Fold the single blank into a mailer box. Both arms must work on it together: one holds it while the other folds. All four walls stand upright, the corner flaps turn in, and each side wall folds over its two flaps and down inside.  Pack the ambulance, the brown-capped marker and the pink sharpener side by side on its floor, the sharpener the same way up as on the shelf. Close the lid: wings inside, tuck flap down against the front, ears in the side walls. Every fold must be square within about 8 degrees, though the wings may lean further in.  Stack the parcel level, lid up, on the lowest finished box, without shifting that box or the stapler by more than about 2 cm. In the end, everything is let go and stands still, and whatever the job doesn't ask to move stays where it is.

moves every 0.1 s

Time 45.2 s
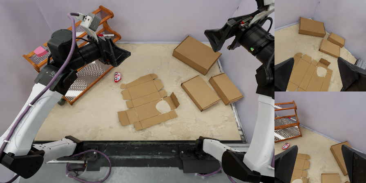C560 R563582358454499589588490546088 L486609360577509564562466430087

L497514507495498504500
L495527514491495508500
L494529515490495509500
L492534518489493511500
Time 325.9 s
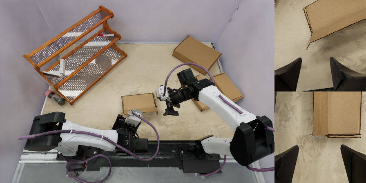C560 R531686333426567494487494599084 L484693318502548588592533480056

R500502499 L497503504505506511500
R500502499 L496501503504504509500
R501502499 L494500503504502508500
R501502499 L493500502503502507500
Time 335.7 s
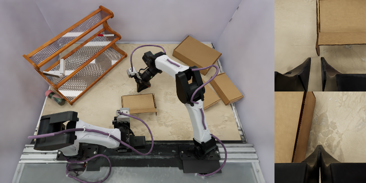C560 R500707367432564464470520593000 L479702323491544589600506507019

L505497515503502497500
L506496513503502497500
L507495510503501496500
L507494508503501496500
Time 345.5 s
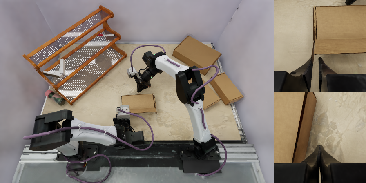C560 R500707367432564464470520593000 L481701327494542591600502505010

L499501500500500501490
L499501500500500501490
hold
hold
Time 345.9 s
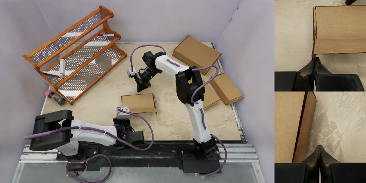C560 R500707367432564464470520593000 L481701327494542591600503505000

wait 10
L500501500500499499500
L500501500500498498500
R500486500
R499471500
R502462497501502503500 L501499500500499498520
R507459493501503505500 L501499500500499498520
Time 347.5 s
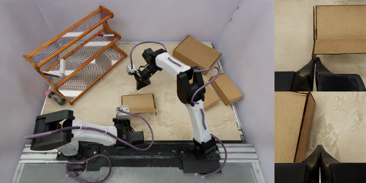C560 R500701369431564466470517594000 L481701327494542591600502506010

R517470484501507510500 L501499500500499499518
R523483478500509515500
R529496478500512520500 L503495491
R526498486503513524500 L505490482
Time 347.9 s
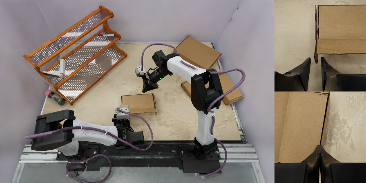C560 R509695359423557472477515596000 L480701326492542590600502508020

R521497491506513526500 L506486475
R518493491508512528500 L503485470
R513494494508509525500 L498481477
R510497497508507522500 L495477485
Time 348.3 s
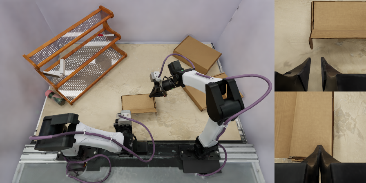C560 R518695353410541486488507599000 L483697319494542591600500507020

R502503503506504516500 L497472497500498496494
R499511502503501511500 L501471504500499491494
R497512503502500507500 L505473510500500484490
R497513502500500505500 L510474515500500480494
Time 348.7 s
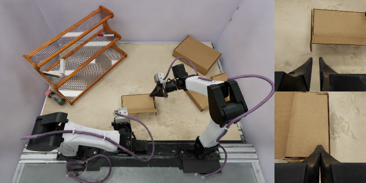C560 R518695355406534491490499600000 L484689320496543590599489509010

R499515498497500504500 L510487522501500481493
R500515496496500503500 L510499525501502484500
R501514495495500502500 L510509520501503489494
R501514495495499502500 L513511513501504491500
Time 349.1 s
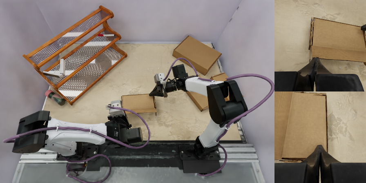C560 R517695355406533492490497599000 L482689326498543590597478512000

R501514494494499502500 L517511505501505493500
R501514494494499502500 L515513501501504494500
R501512495495500501500 L511515499501503496500
R501507497 L509516499501503497500
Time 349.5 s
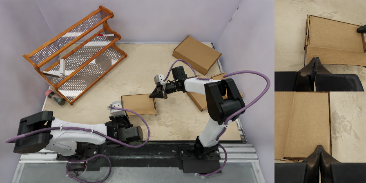C560 R518698354406531490490501599000 L485693328502542591596474510000

L507512499501502498500
L506509499501502497500
L507508499501502497500
L505508499
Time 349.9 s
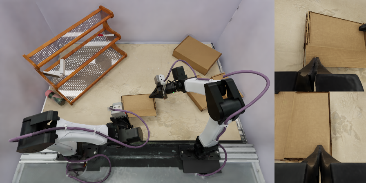C560 R518698354405531490490501599000 L485696328503542591596473510000

L504509499
L504509499
L504508499
L504506499
